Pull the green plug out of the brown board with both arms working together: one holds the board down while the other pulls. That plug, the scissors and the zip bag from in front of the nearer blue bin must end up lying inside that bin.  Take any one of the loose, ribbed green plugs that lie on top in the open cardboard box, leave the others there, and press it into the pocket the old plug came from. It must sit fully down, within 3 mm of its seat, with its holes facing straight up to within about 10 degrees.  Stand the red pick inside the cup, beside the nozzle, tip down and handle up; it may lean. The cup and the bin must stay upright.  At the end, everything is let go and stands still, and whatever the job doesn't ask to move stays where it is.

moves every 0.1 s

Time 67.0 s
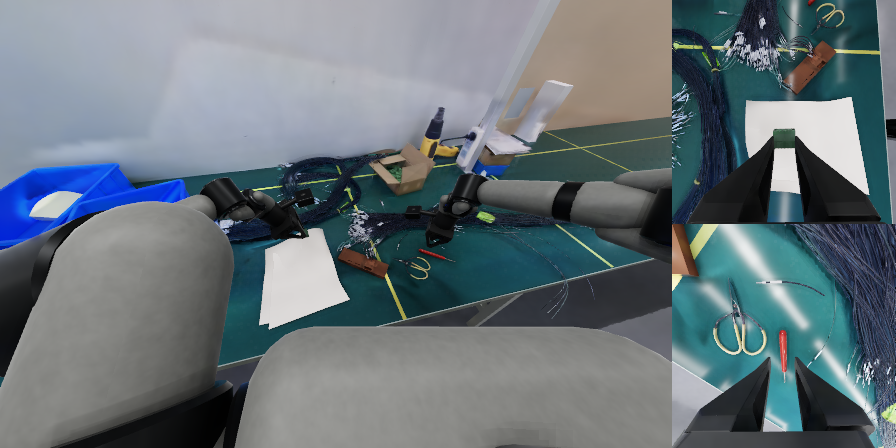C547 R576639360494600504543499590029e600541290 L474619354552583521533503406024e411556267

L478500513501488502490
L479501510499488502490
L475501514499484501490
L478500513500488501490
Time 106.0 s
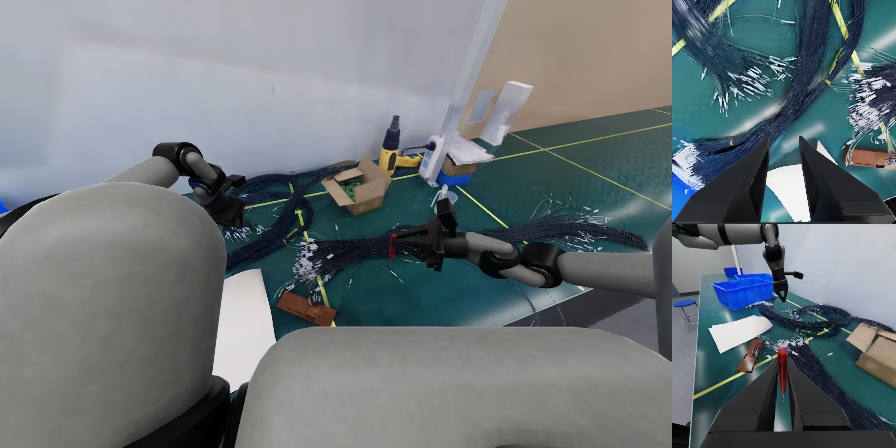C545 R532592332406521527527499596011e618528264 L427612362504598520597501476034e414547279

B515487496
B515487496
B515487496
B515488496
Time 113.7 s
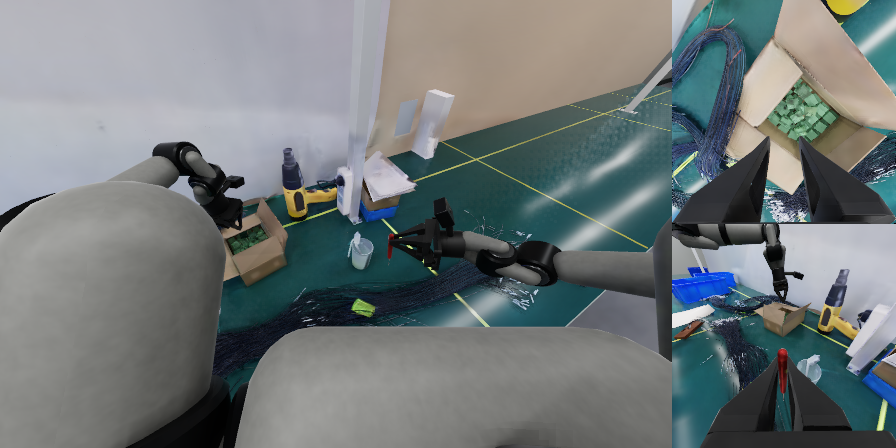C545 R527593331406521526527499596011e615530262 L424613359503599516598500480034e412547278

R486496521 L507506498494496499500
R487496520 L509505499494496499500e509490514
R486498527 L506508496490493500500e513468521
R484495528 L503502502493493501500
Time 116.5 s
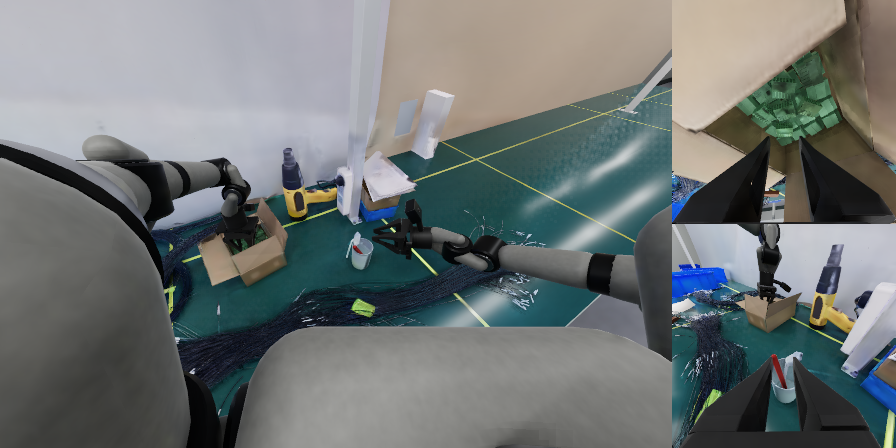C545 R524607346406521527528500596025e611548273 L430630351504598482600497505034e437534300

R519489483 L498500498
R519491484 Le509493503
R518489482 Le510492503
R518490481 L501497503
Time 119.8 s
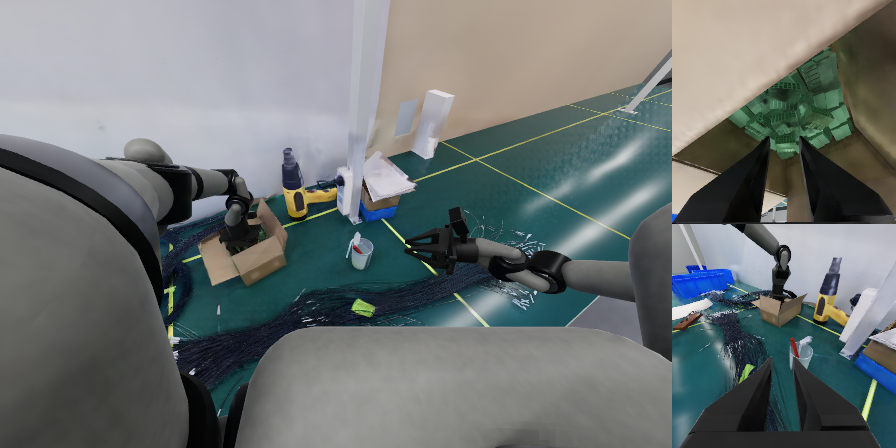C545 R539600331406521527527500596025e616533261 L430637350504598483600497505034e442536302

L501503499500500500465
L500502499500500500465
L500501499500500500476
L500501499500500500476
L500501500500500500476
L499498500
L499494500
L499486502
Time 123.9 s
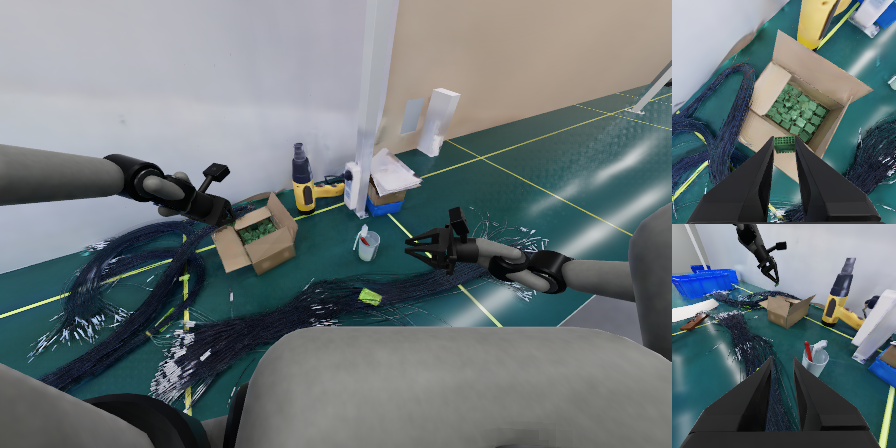C546 R542601331406521526526500596025e619534261 L428601355518585550594500466024e421507262

B482508507
B483508507
B483508506
B483508506
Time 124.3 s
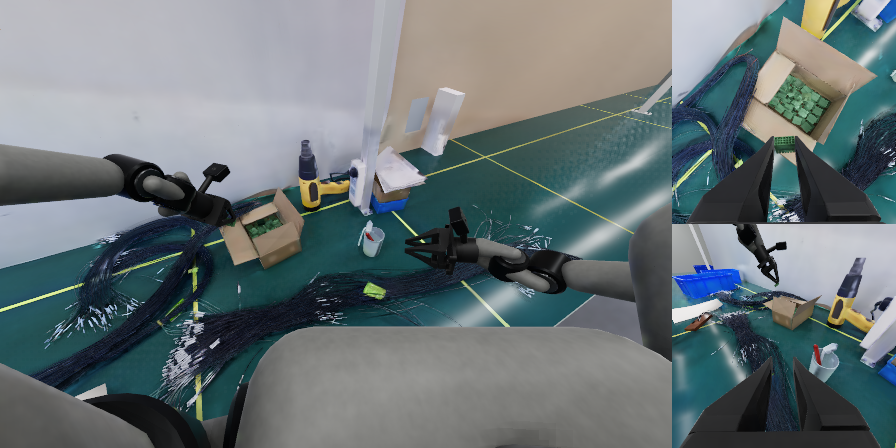C547 R539605326406521527527500596025e616538256 L426605351518585550594500465024e419511259

B482507506
B482507507
B482507507
B482508507
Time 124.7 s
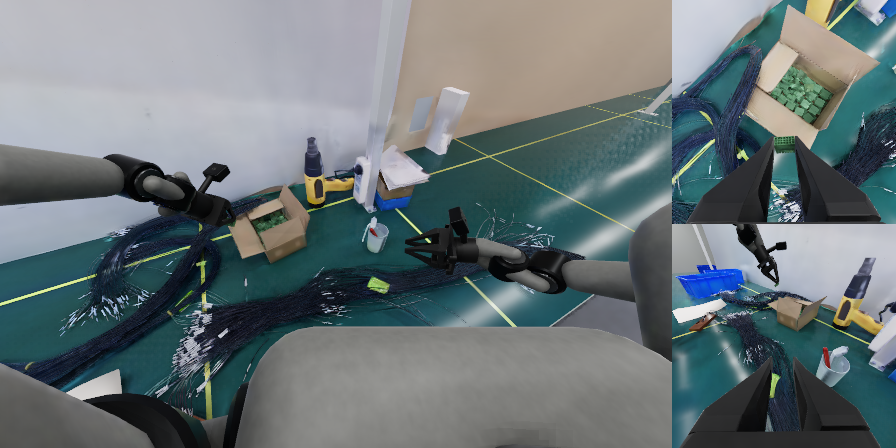C546 R542602328406521525526500597025e620534259 L428602352518585550594500467024e422507259

B482508506
B482508506
B482508506
B482508506
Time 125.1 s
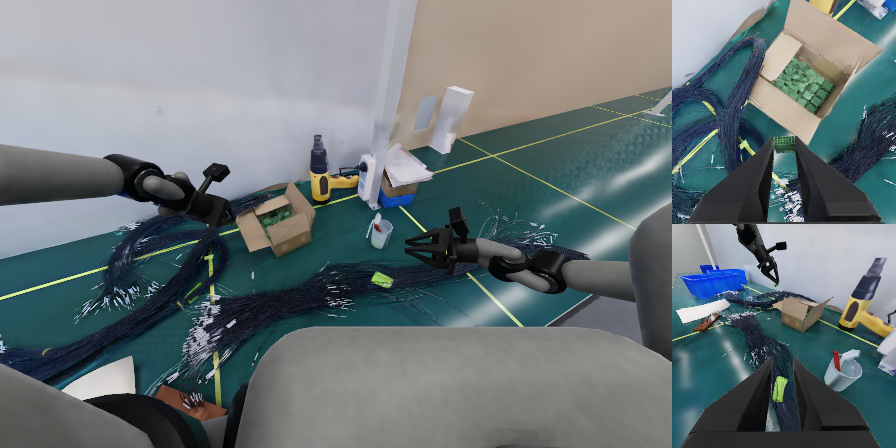C546 R540603330406521526527500596025e617535260 L426603354518585550594500466024e419508262

B482508507
B482508507
B482508507
B483508506
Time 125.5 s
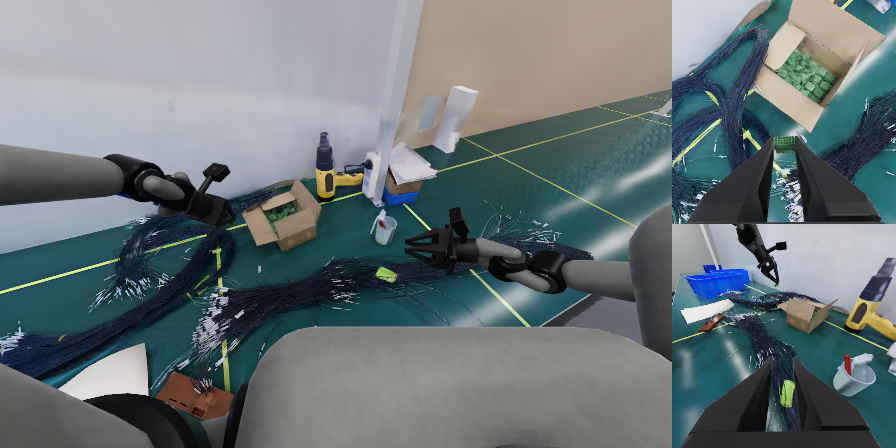C546 R537599327406521527527500596025e614532256 L424599352518585550594500465024e416505260

B483508506
B483508506
B482508507
B482508507
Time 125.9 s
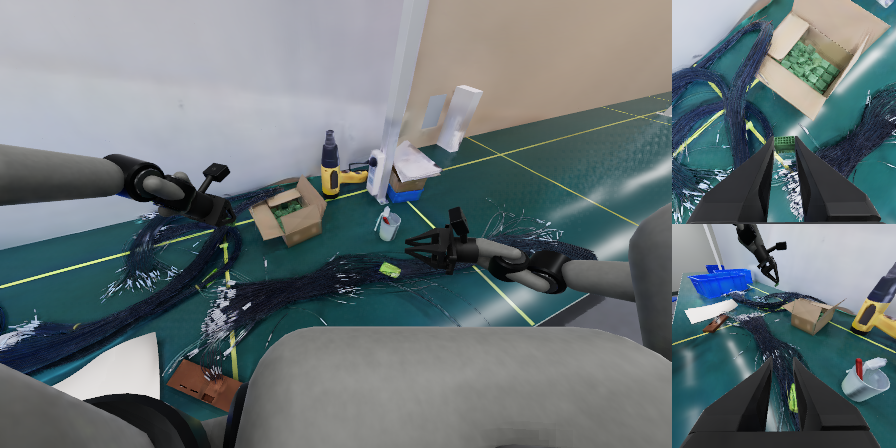C545 R541601332406521525526500597025e619534263 L428602356518585550594500467024e422507263

B482508507
B482508506
B482508506
B482508506
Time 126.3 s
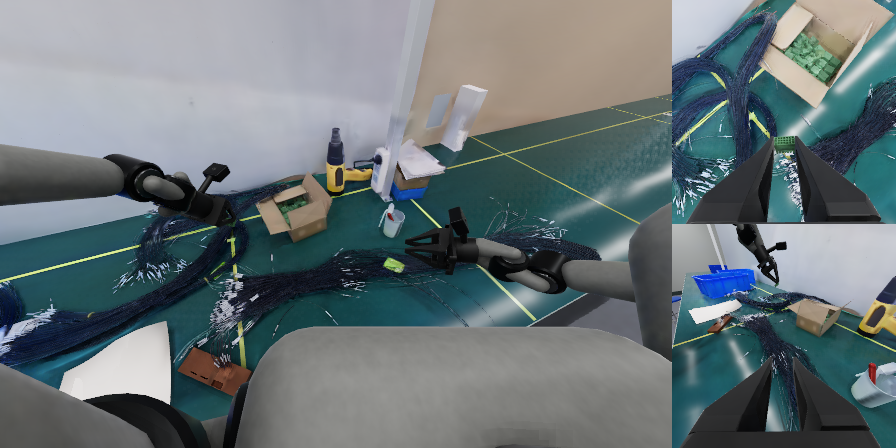C546 R542604330406521528528500596025e618536259 L429604357519585550593500464024e420509264

B482508506
B482508507
B483507507
B483507507
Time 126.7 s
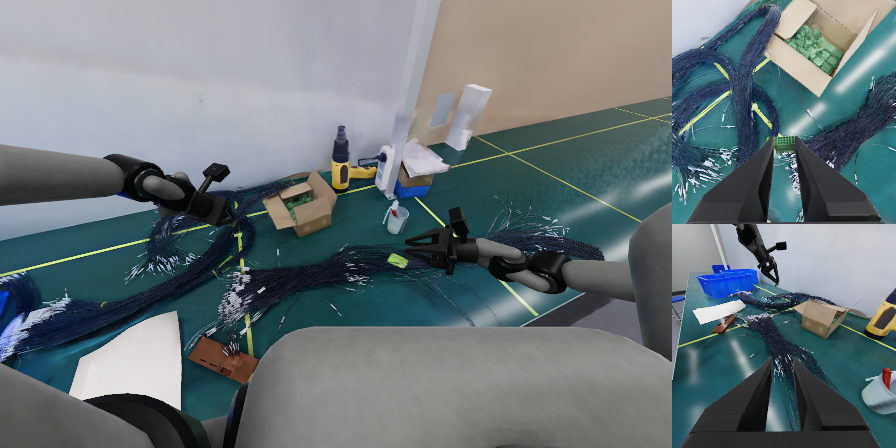C546 R542605328406521525526500597025e619538259 L428605352518585550594500467024e421511259

B483508507
B482508506
B482508506
B482508506
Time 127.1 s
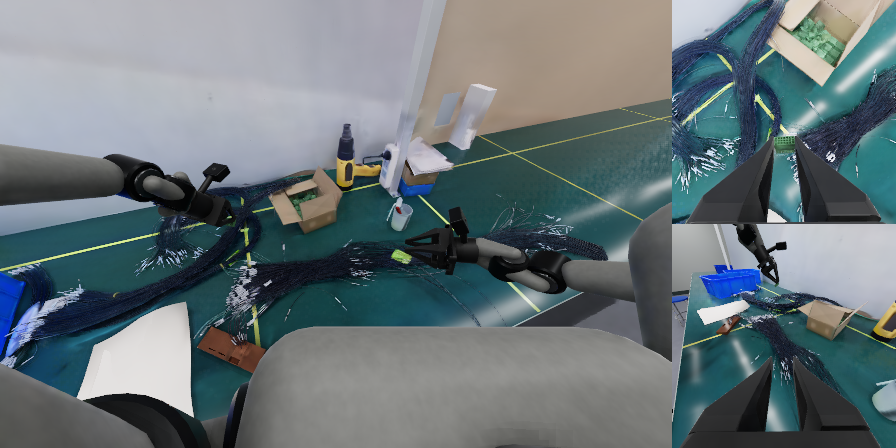C547 R541605327406521528528500596025e618538256 L428606354519585550593500464024e420511261

B482508506
B482508507
B482508507
B482508507
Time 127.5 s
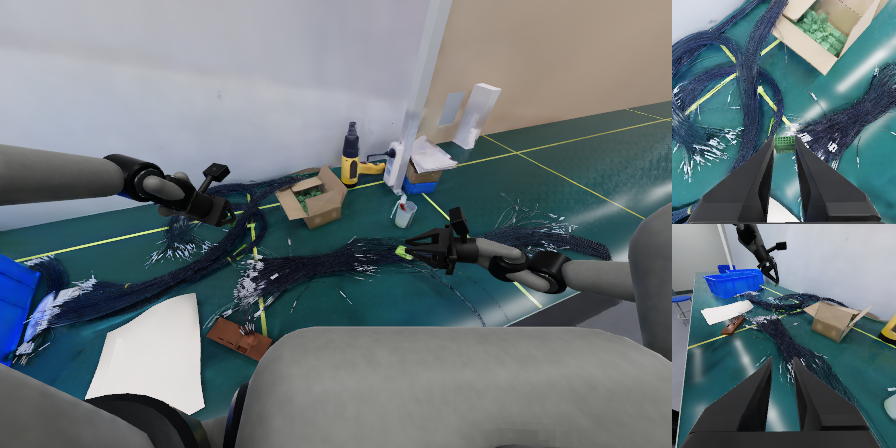C546 R538604333406521526527500596025e616537263 L425605358518585550594500466024e418510266

B482508506
B482508506
B482508506
B483508506
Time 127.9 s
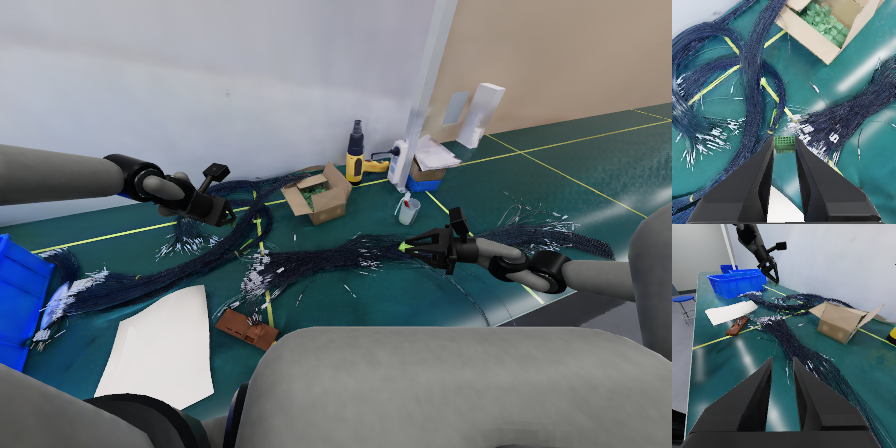C547 R539606332406521526526500597025e616539263 L425606356518585550594500466024e419512263

B483508507
B483508507
B482508507
B482508506
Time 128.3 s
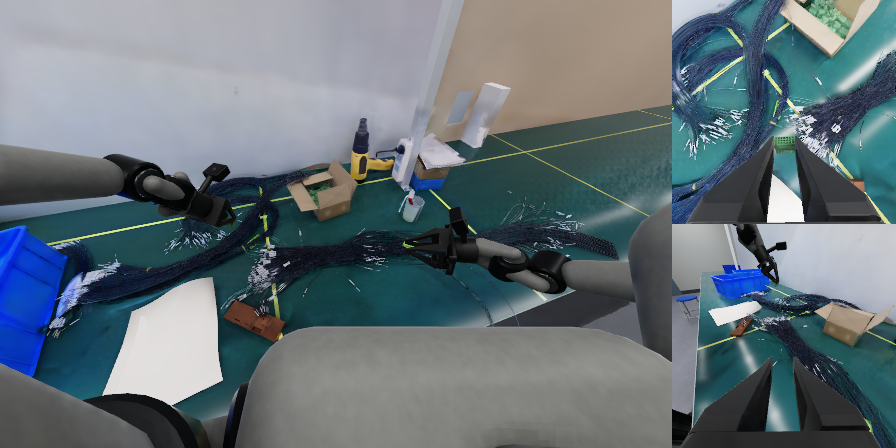C546 R539604328405521524525500597025e617537259 L425605351517585551595500468024e419510258

B482508506
B482508506
B482508506
B482508507
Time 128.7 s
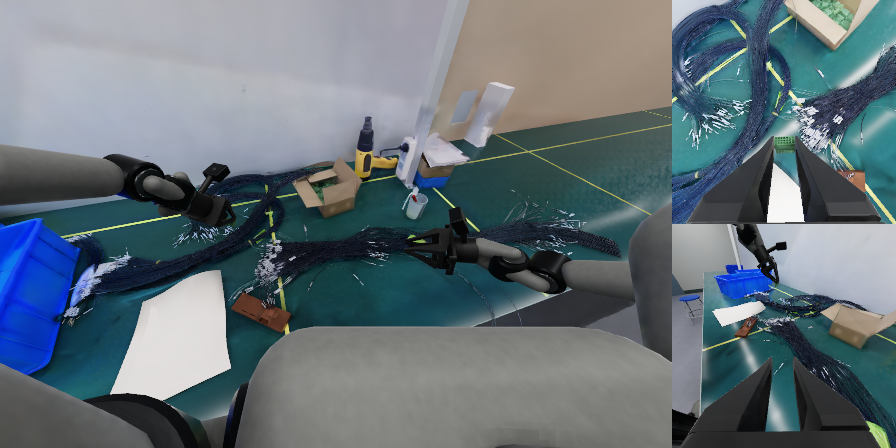C545 R540602330406521525526500597025e618534261 L427602353517585550594500467024e420507261

B482508507
B482508507
B482508506
B483508506
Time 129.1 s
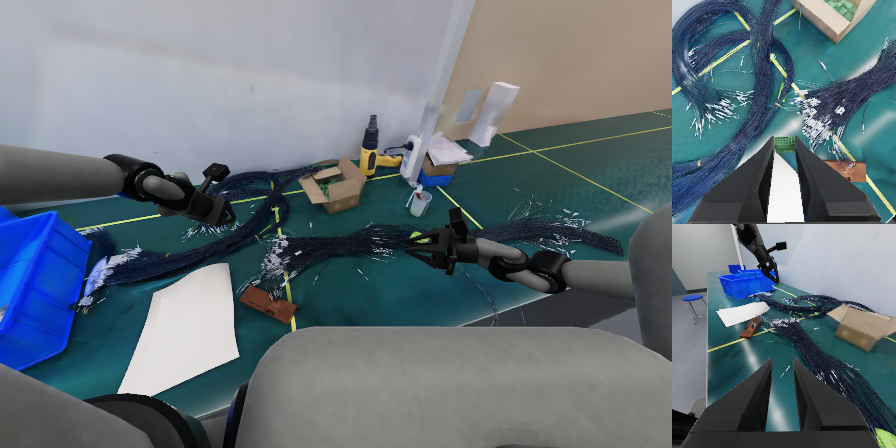C546 R538600334406521526527500596025e615533265 L424600359518585550594500466024e417506266

B483508506
B483508506
B482508507
B482508507
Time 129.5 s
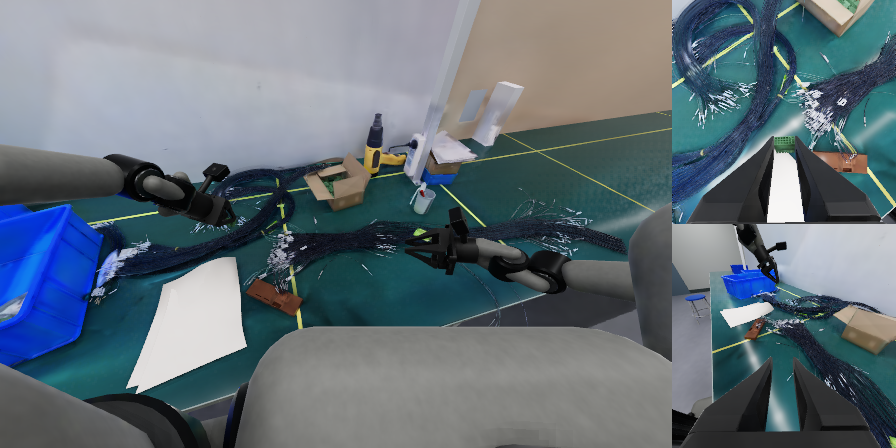C546 R542602331406521525526500597025e620535261 L428602354518585550594500467024e422508262

B482508507
B482508506
B482508506
B482508506
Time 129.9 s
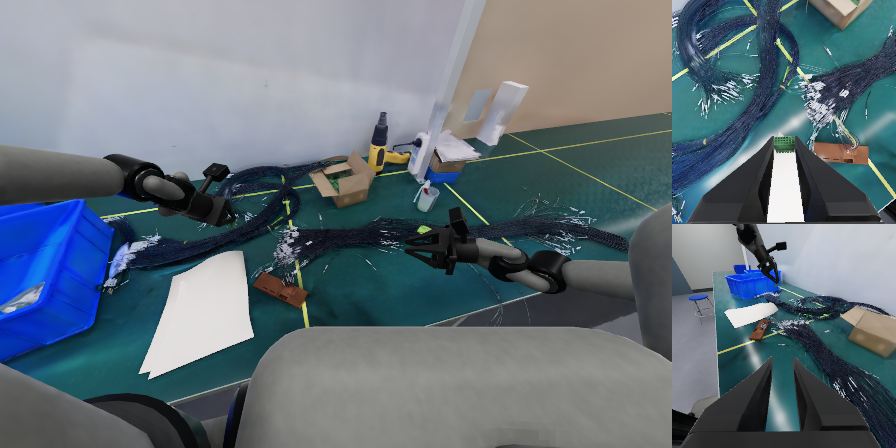C546 R543602325406521526527500596025e620535255 L430602350518585550594500465024e422508258

B482508506
B482508507
B483508507
B483508507
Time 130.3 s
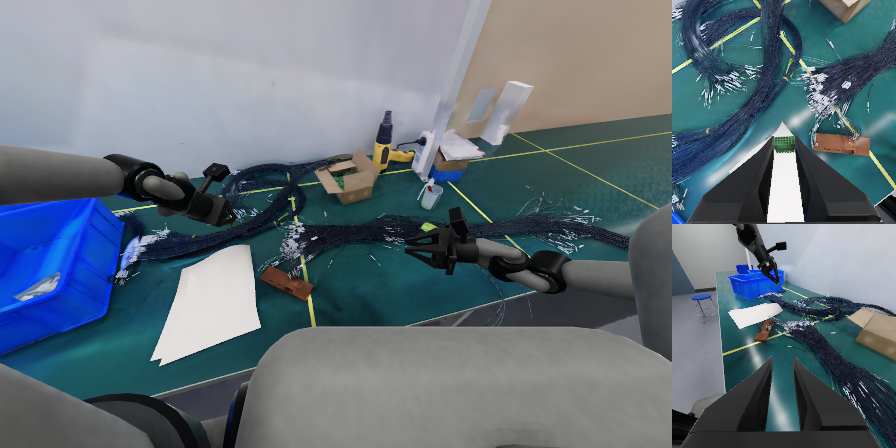C546 R542601325406521526527500596025e620533255 L429601350518585550594500466024e422506257

B483508506
B482508506
B482508506
B482508507
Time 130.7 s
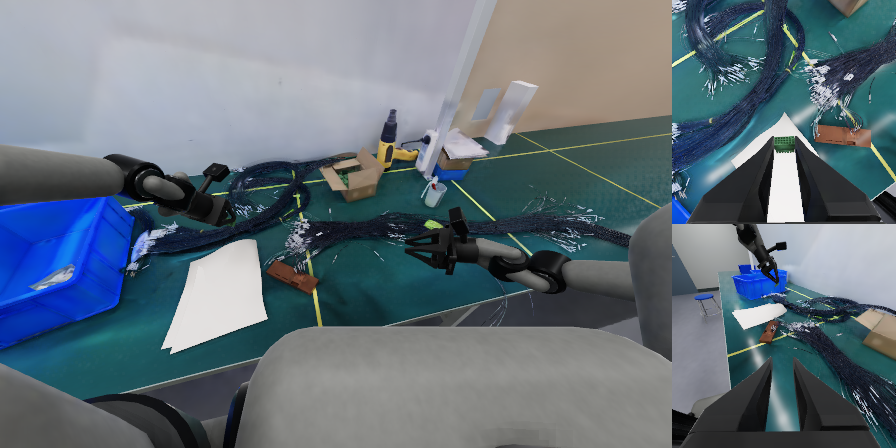C547 R540605327406521527528500596025e616538256 L427605353519585550594500465024e418511261

B482508507
B482508507
B482508506
B482508506
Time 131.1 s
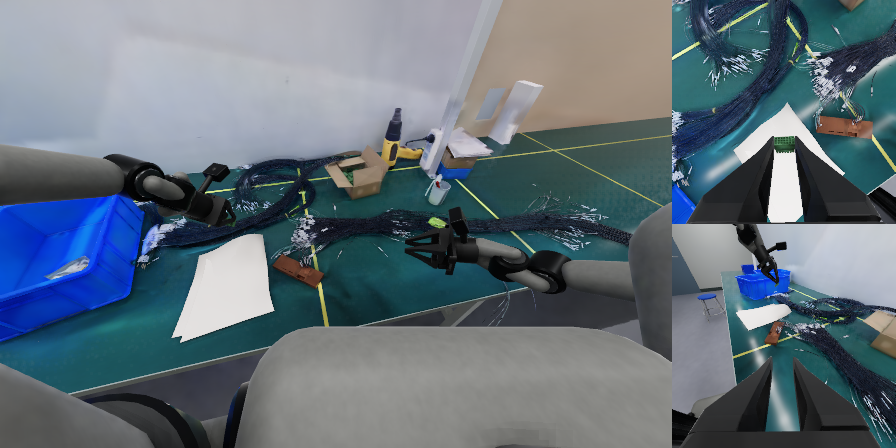C546 R541604330406521525526500597025e619537261 L427605353517585550594500467024e421510261

B482508506
B483508507
B483508507
B483508507
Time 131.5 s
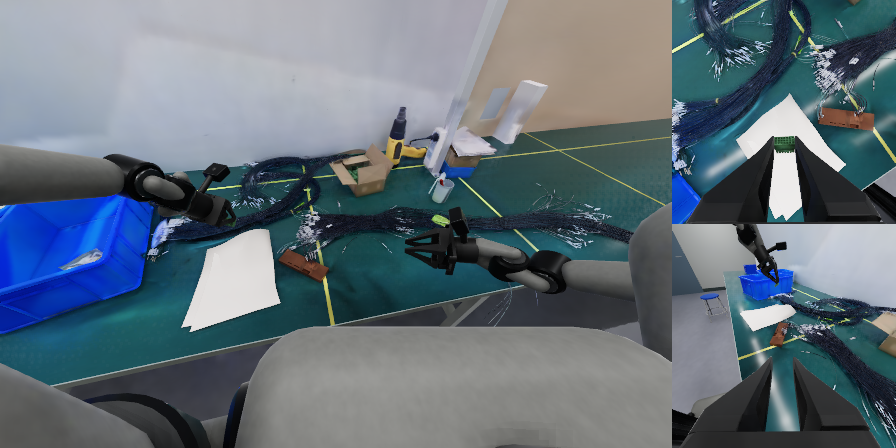C546 R542607328406521526526500596025e619540258 L428607352518585550594500466024e421513259

B482508506
B482508506
B482508506
B482508506
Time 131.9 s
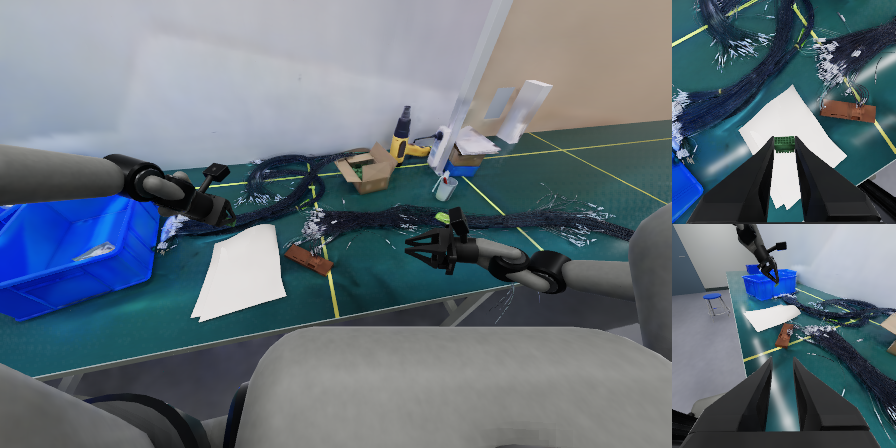C546 R545602332406521526526500596025e623535262 L431603356518585550594500466024e425508264

B487506505
B491504503
B495502501
hold
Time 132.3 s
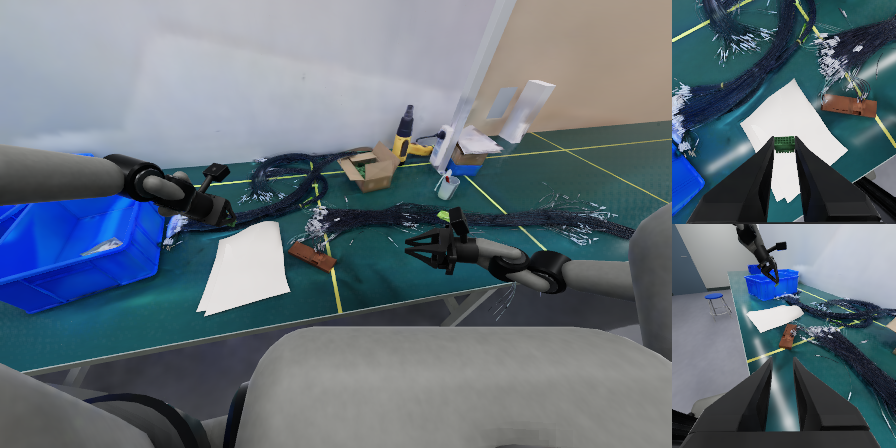C546 R538604328405521525525500597025e616537259 L424604350517585550595500467024e419510258

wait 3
L502500500e500500500
L507504501500502500490e499502503
L517509502499504499490e499506507
L525515503499506498490e498510511
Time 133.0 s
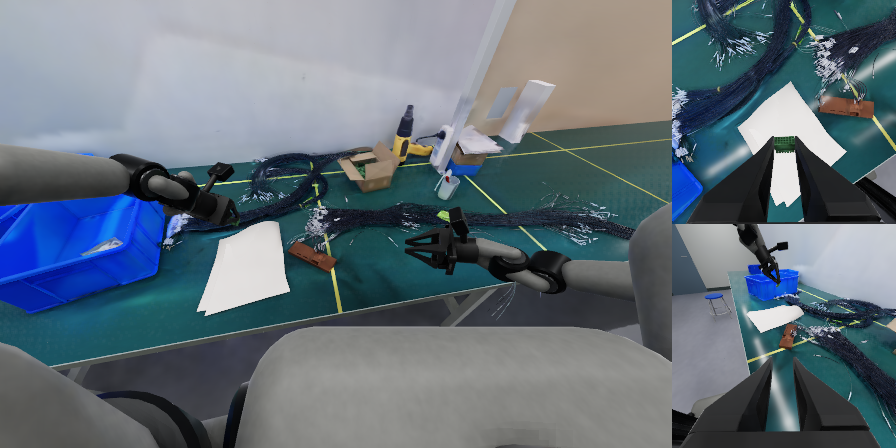C546 R538604328405521525525500597025e616537259 L428605352520584550593500464024e418511259

L535521502498509497490e498514514
L542525501499510496490e497518516
L550527501499511494490e497522518
L556529500499512493490e497527519
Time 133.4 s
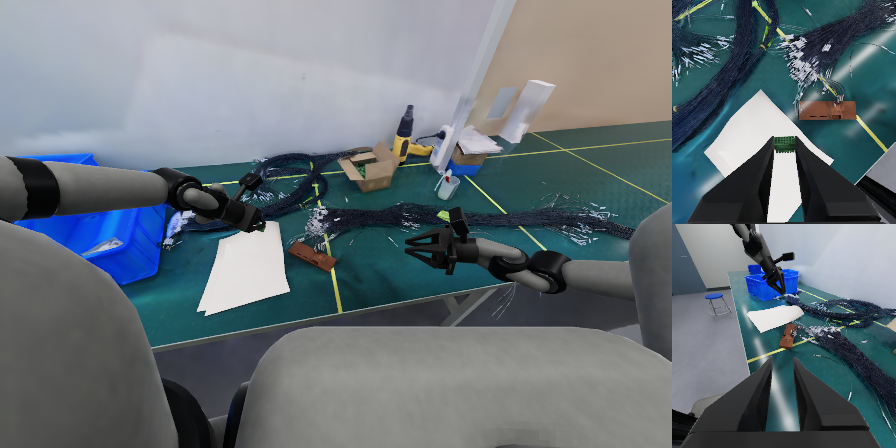C546 R538604328405521525525500597025e616537259 L445614354532583546587494451024e417519265

L560528499500513492490e497532519
L564527497501513491490e497536517
L566526494502512489490e498541515
L567523493503512488490e498545512
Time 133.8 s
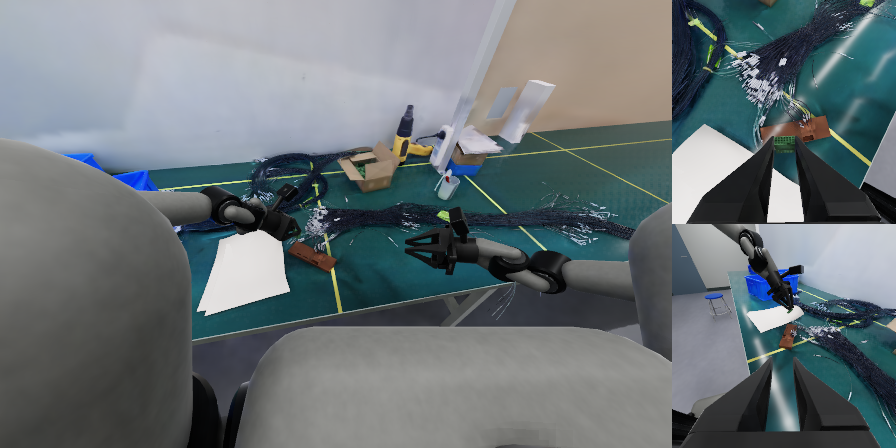C546 R538604328405521525525500597025e616537259 L470622355549576542575487436024e416533272

L565520492504511487490e499549508
L562515492505509486490e501551504
L558512491506507486490e502553499
L552507492507505486490e504554493
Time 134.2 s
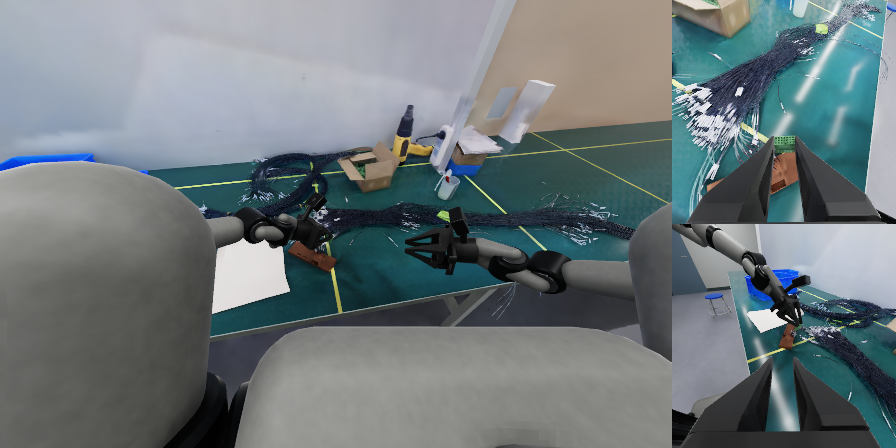C546 R538604328405521525525500597025e616537259 L494626355567561543564482425024e416553273

L544503493508502486490e505555487
L535502494508500487490e507554481
L525501495508497488490e509552476
L516501496509495490490e510549471
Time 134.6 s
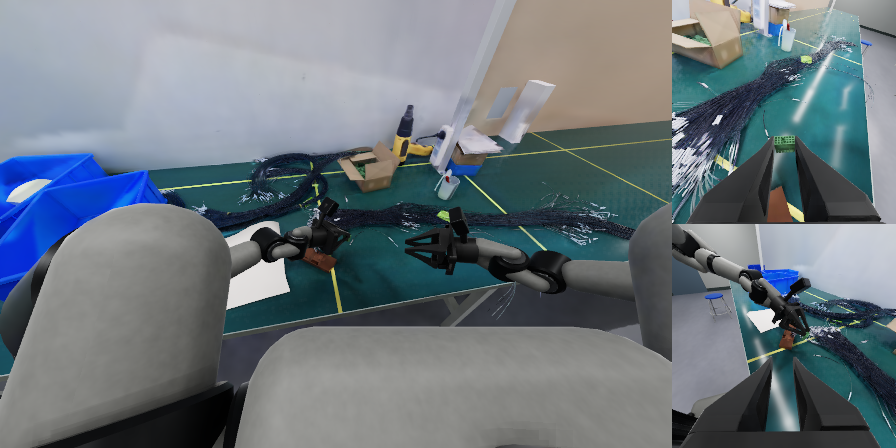C546 R538604328405521525525500597025e616537259 L505624356574543552562484424024e419574265

L507501496509493491490e512546466
L498503495508492493490e513542462
L490506494507491495490e514537459
L485507492507490497490e515531458
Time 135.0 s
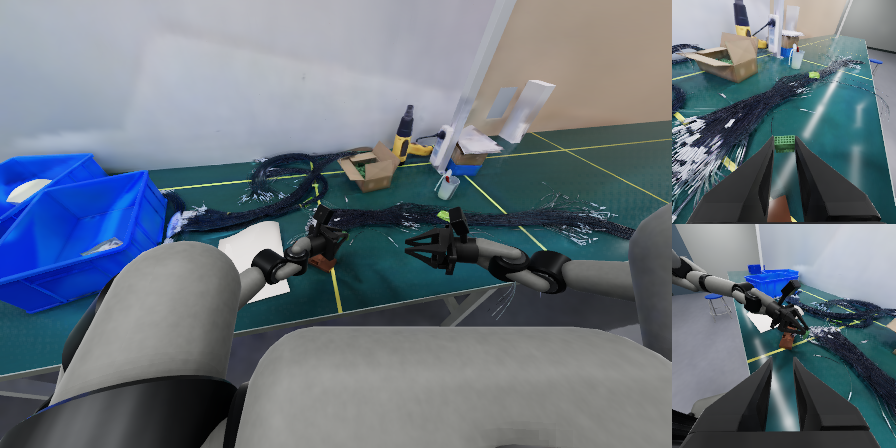C546 R538604328405521525525500597025e616537259 L502625356570530565570490430024e424590251

L480509489506489499490e515526457
L477510487505489500490e515521457
L475511486505489502490e516517458
L475511485504490503490e515513461
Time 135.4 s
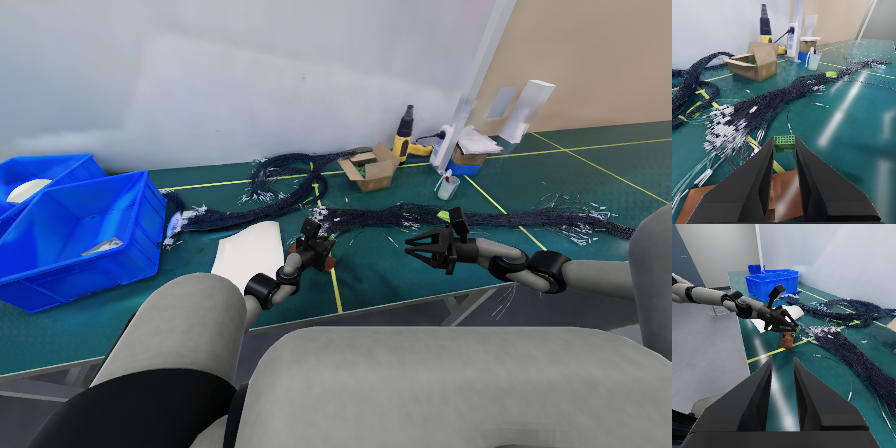C546 R538604328405521525525500597025e616537259 L492628352558526577580498440024e430598235

L476511484503491503490e514509464
L478510484502492503490e512505468
L481508485501493503490e511503473
L485505487501495503490e509501478
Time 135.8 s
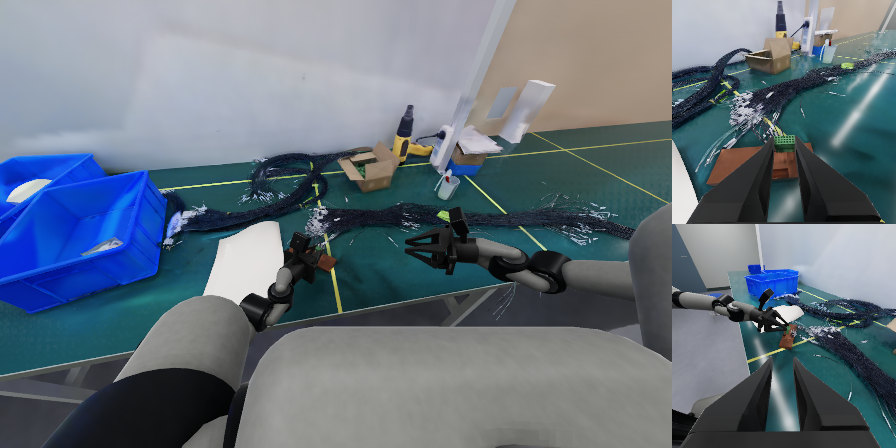C546 R538604328405521525525500597025e616537259 L483632346549526583586504449024e434600224

L489503491501496503490e507500484
L494502494e504500490
L498500497e502500495
L499498499
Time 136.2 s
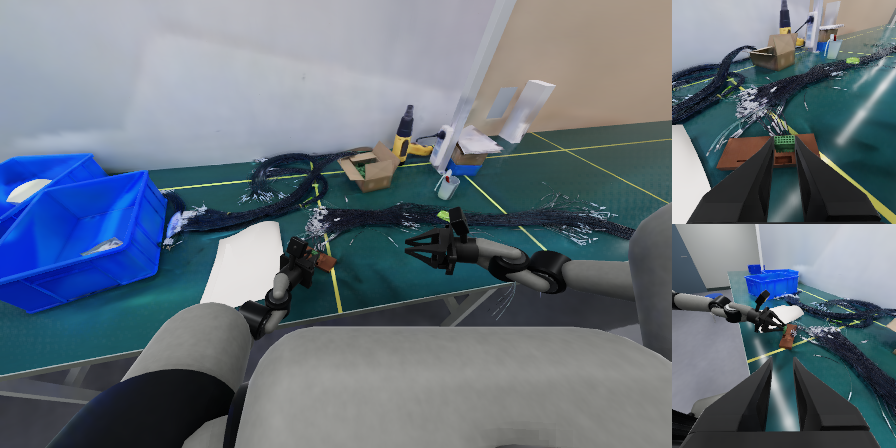C546 R538604328405521525525500597025e616537259 L481633344546527585587506451024e436601220

L499497500
L499497500
L499498500
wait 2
L499500499497499505490
L498502499494499510490
L497504500492499513490
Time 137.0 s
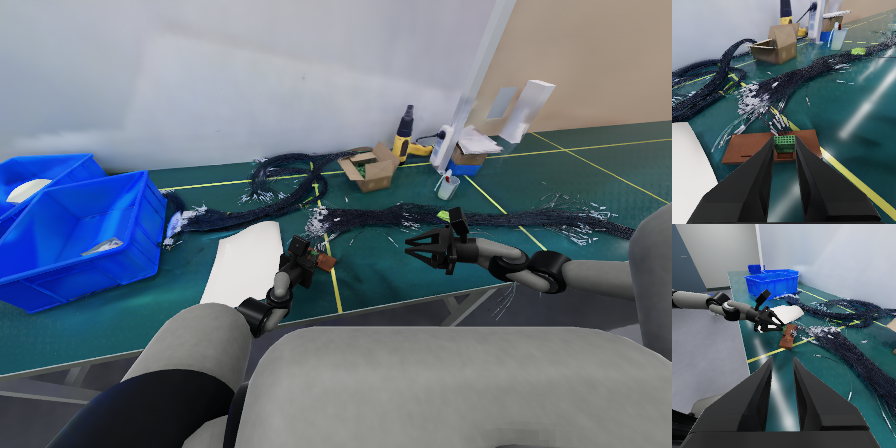C546 R538604328405521525525500597025e616537259 L480634343542536584587510452024e435600221

L496506500491499514490e482490518
L498503501495500509490e485491515
L499504502499501505490
L500505501
